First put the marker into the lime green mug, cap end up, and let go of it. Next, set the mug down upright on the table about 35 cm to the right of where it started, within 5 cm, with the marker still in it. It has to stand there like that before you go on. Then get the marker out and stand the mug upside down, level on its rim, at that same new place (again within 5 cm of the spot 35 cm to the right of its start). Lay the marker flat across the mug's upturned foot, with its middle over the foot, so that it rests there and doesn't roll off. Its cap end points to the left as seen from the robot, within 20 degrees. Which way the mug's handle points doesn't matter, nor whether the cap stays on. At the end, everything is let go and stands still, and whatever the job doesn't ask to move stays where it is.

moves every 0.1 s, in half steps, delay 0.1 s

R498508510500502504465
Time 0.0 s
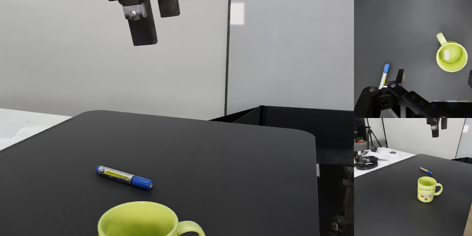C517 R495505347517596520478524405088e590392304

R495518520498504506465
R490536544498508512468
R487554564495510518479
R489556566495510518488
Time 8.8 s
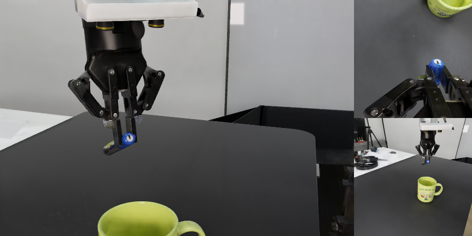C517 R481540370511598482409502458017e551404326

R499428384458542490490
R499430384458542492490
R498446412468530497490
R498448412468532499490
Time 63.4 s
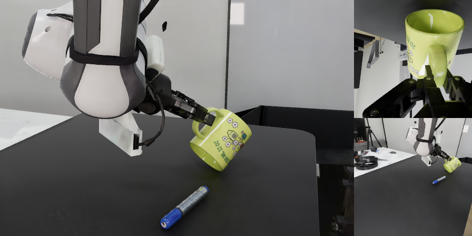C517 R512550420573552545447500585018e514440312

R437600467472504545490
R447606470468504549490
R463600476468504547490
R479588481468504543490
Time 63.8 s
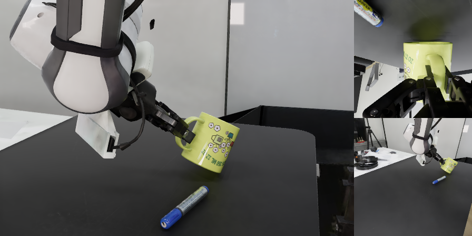C517 R502559417561569539447498585018e516438316

R491572484475504533490
R497558484479504525490
R501546484485502517490
R505540484488502512490
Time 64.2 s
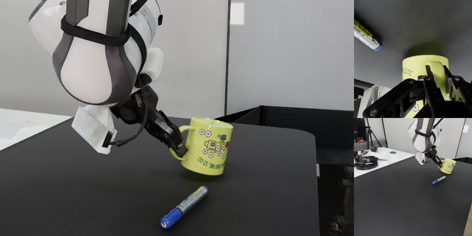C517 R500564416552578533448498586018e518435320

R505538486490502510524
R505538486490502508524
R505538486492502508524
R504532490492502506515
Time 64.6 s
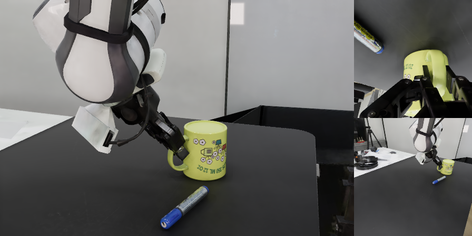C517 R500566415551580532448499586035e518434321

R504524496494502504506
R502514502
R500508506
R500506506
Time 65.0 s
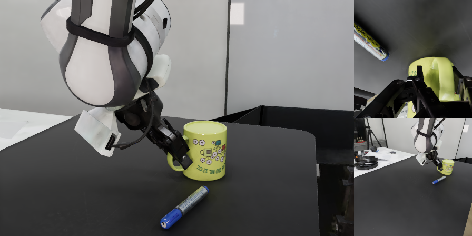C517 R501568414549582528449501586042e518435322

R498506504
R498504504
R498502504
R496500504
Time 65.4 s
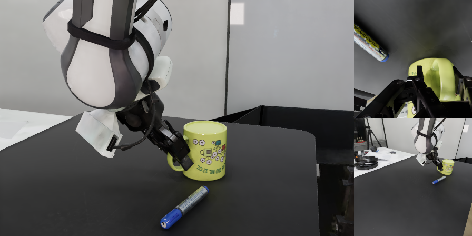C517 R502569414549582528449501586042e518435322

R488492500
R484486495
R475466485502498500500
R467448475500498500500
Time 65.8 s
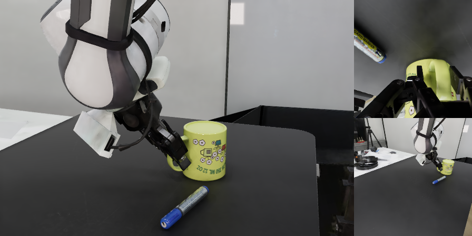C517 R499568414548582529448500586042e518435322

R472418461496494506512
R482388451490490512512
R504366440483482517509
R527358427477478523500
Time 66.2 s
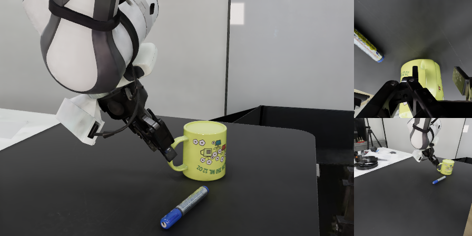C517 R492559412542585531444498583054e523428319

R542376412471472527500
R548400400469468531500
R550442392467466533500
R550472390467464533500
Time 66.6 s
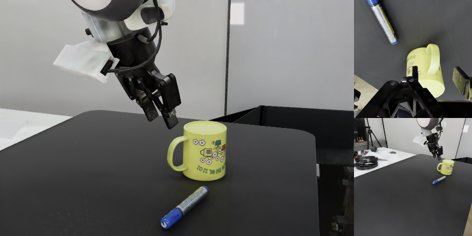C517 R494544403527593524433500575053e538412319

R548512394467464531500
R542540402467466529500
R531540421473476523500
R526542441479480517500
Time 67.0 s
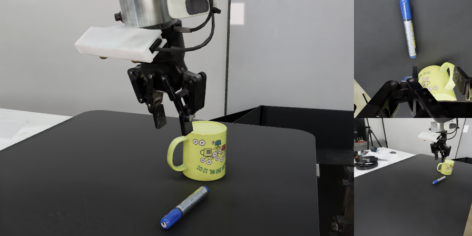C517 R498548392511599513422500562053e549404321

R518538453483484513500
R514536461486486511500
R513534467488490510500
R513532475490492506500
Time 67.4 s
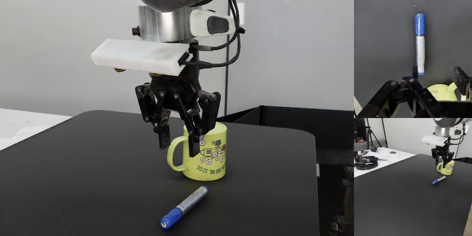C517 R500553387504600506418500557053e550404324

R513528480492492504500
R511524482494494504500
R511522484494494504500
R511522484496496502500
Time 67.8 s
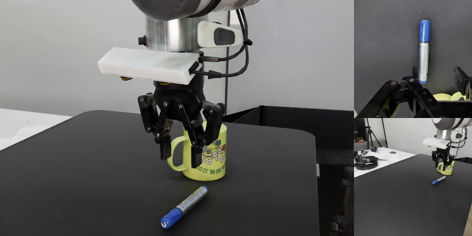C517 R500557385501600502416500554053e549405326

R511522484496496502500
R511522486496496502500
R511518486
R510512490
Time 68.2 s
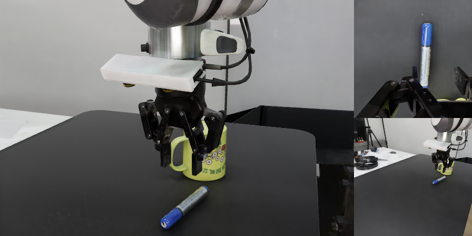C517 R500560384500600501415500553053e548406327

R510506490
R508504490
R508502490
R508502490
R508502492
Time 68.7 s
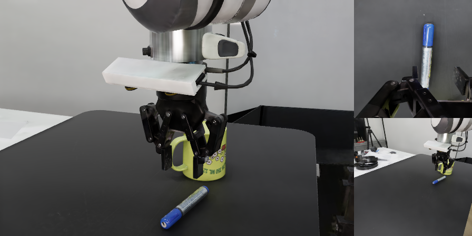C517 R501560384500600500415500552053e547406328

R506500494
R504498496
R502496496
R500496498
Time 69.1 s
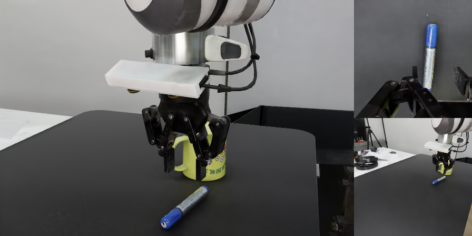C517 R502561383501600500415500552053e548406328

R498496498
R498496498
R498496498
R500496498
R500496498
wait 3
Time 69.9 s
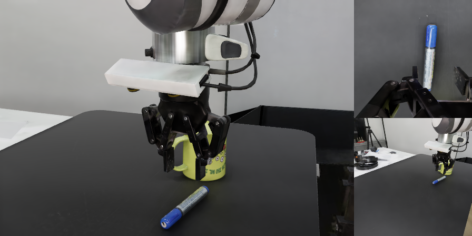C517 R501560383500600500415500552053e548406328

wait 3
R500510502
R502520504
R502542506
R504562510
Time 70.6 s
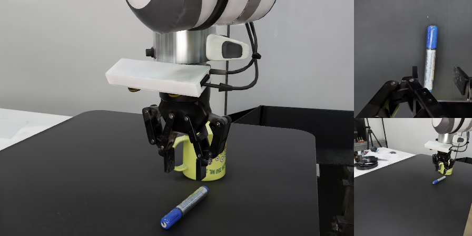C517 R502561383499600499415500553053e547407329

R504574512
R502580512
R495570514
R491560514
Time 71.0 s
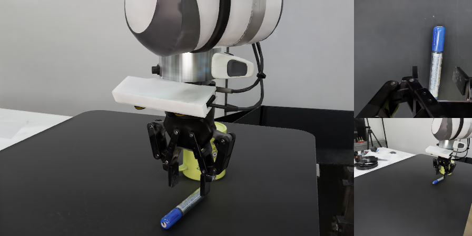C517 R503569382499600499415500553053e544410331

R487548516
R487540516
R487532514
R489526514
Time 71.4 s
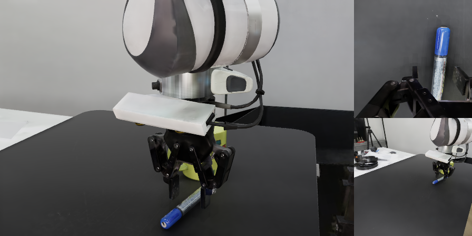C517 R503573382500600499415500553053e541413333

R489522514
R490520512
R490520512
R492520512
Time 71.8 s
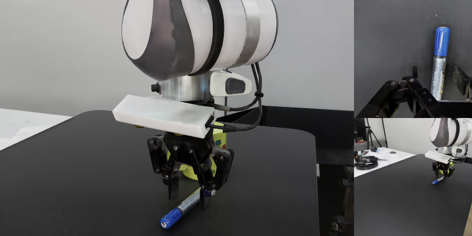C517 R503573383500600499415500553053e540414334

R492518510502498498460
R496516508500498498460
R498510504500500500460
R498502502500500500460
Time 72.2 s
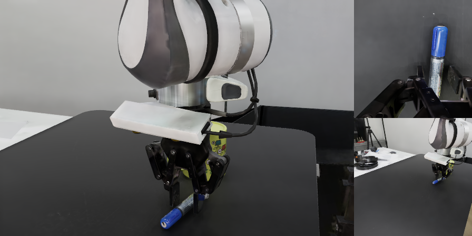C517 R502576384500600500415500552030e539415335

R500498500500500500469
R502494498500500500479
R502496498500500500482
R502496498500500500482
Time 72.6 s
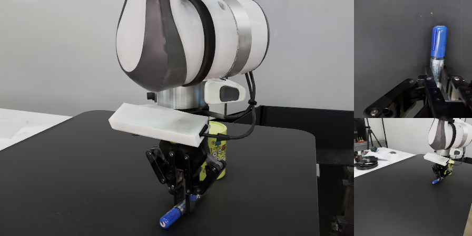C517 R502576384500600500415500552017e538416335

R502496498500500500482
R502496498
R502496498
R502496498
R502496498
R502486498
R502476498
R504440500500498500490
R506408500500496500490
R512372508498490498490
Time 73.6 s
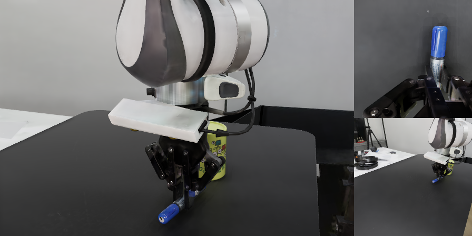C517 R501572386499600501414499551017e541413333

R516348513496488498490
R527348537496486498490
R534356555496484498490
R541396570496484498490
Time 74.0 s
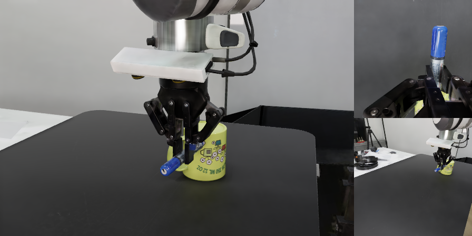C517 R502552393499600501411499545017e551405329

R539432578496484498490
R535460587498484496490
R525480567498486494490
R521496565498488494490
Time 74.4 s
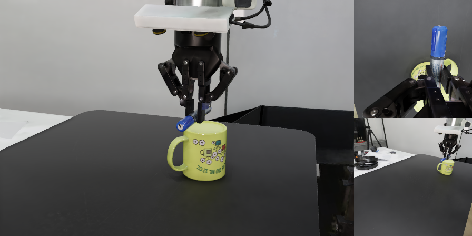C517 R507542404497600500408497539017e559401330

R517508563498488492490
R515516563498490492490
R514518559498492494490
R508518550498494494490
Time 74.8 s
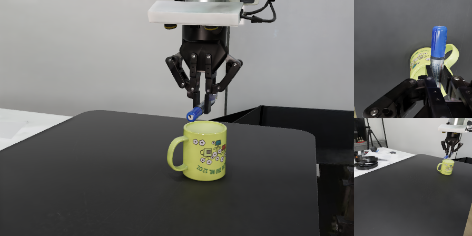C517 R510542412498600501406498534017e558402333

R502516540496494496490
R499514532496496496490
R497514528
R497514524496498498490
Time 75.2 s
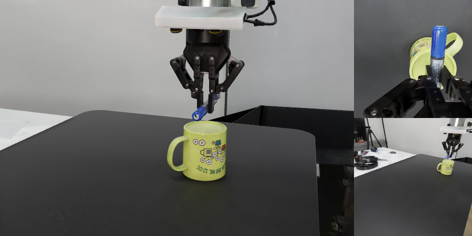C517 R512544417499600502405499532017e556404335

R497514524
R499514524496496498490
R497512520
R495510516
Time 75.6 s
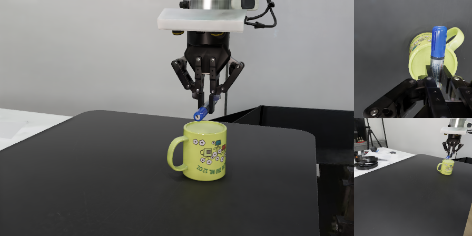C517 R513545419499600502405499530017e555405337

R494508510
R494508506
R494506504
R494506504
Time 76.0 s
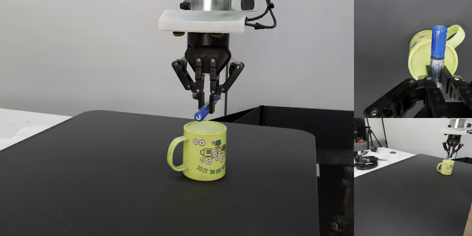C517 R513545420500600501405499530017e554406337

R494506506
R496506506
R498504504
hold
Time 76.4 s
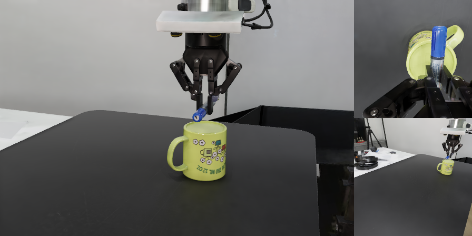C517 R512546421500600500405500530017e554407338

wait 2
R502496498
R502498498
R502498498
R502498498
R500498498
R500498496
R500498496
R500498496
R500498496
R500498496
R500498496
R500498496
R502498498
R502498498
R502500498
R502506496
R502514496
R502520498
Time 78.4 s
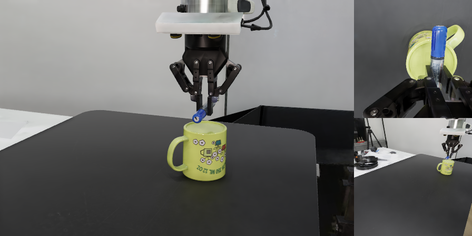C517 R512546420500600499405501530017e553407338

R500524502
R500528506
R500530510
R499532514
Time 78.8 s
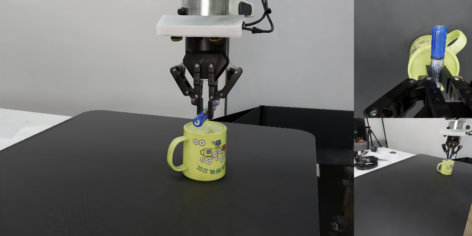C517 R512548418500600498405501530017e553407339

R499530516
R499528518
R499524518
R499520518
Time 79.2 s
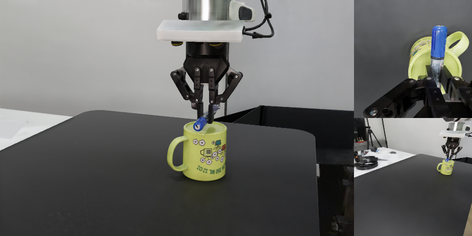C517 R512549418500600498405501530017e552408339

R499518518
R499516518
R499516516504500500518
R498512512502500500518
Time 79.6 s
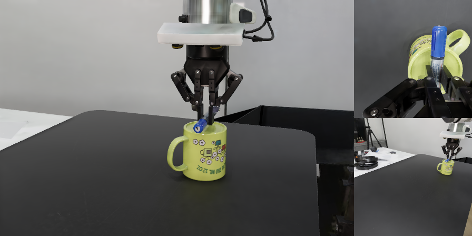C517 R512551419500600499405500530017e552409340

R498506508502500500518
R496500506500500500511
R496498504
R496496502
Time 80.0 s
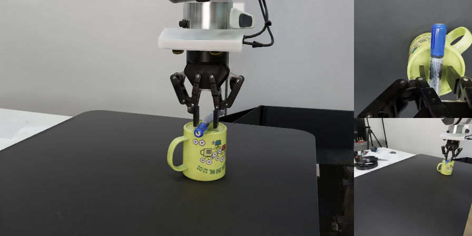C517 R512552420500600500405500530035e551409341

hold
hold
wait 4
R502494496
R500486498
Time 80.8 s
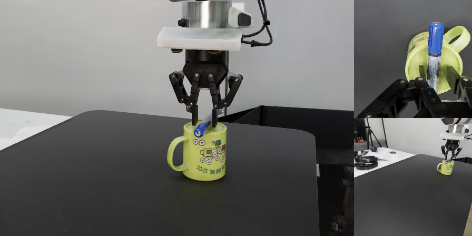C517 R512552420500600500405500530036e551409341

R500458500
R502432500
R504396498
R508368496
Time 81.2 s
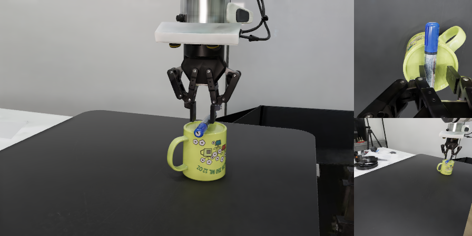C517 R511547421499600499404500529036e553408339

R510374490
R509392486
R511430484
R513464484502502496500
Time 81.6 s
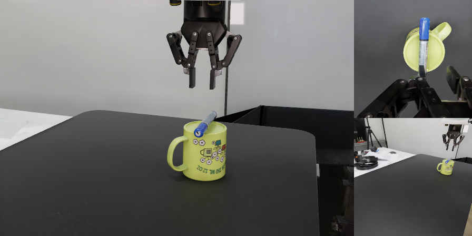C517 R510531422498600499404498529036e560403335

R513486486502502494500
R514496489502502494500
R512496488502504494500
R512496490504504494500
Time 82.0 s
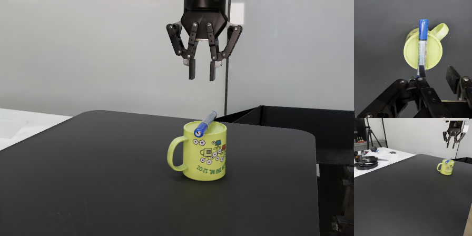C517 R511530422498600499404499529036e561401334

R510496488502502496500
R506496490
R504494494
R504494498
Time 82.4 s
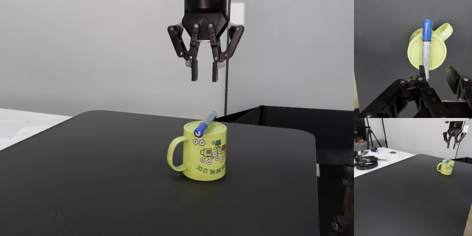C517 R512530420500600499405501530036e562401333

R502496500
hold
hold
hold
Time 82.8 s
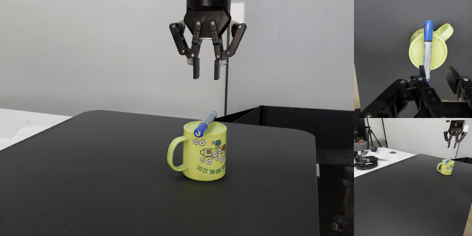C517 R512529420500600499405500530036e563401333

R498502502
R498502504
R498502504
R498502504
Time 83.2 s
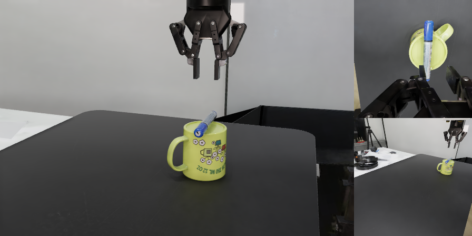C517 R512529420500600499405500530036e563401333

R498502504
R498502504
R498502504
R498502504
